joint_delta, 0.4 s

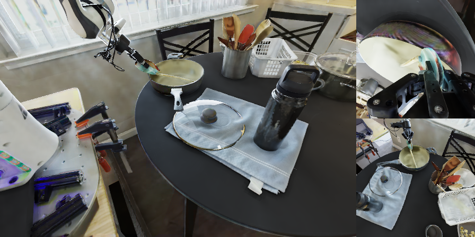R joints 42 40 9 -117 -78 132 115, 444 357 103, 57 -34 -75, 9 93 -36, 11. Camera 210 -402 481, 33 65 -69, 87 -49 -4

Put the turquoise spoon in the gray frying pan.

R506500498499504500501541
